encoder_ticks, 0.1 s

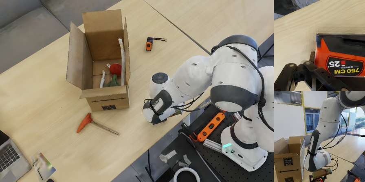R joints 47 24 -14 -147 43 163 15, 351 187 16, -12 5 -99, 39 92 0, 76. Camera 58 554 1228, 35 -28 -89, -64 -77 -1
2582,2326,1888,376,2534,3901,2215,76

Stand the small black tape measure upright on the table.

2582,2326,1888,376,2534,3901,2215,41
